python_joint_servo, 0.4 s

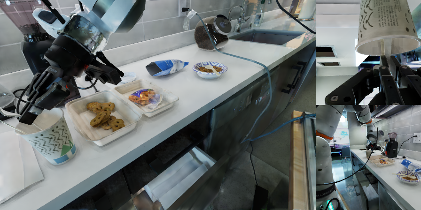R joints -1 26 28 -106 63 139 -110, 597 417 136, 5 82 -57, -100 8 3, 7. Camera 242 450 303, 52 -65 -56, -81 -58 -8
arm.servo_j([-0.013, 0.458, 0.494, -1.855, 1.108, 2.421, -1.925])
arm.gripper.move(0.007)

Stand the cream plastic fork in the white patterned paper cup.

arm.servo_j([-0.034, 0.448, 0.518, -1.881, 1.169, 2.425, -2.009])
arm.gripper.move(0.000)
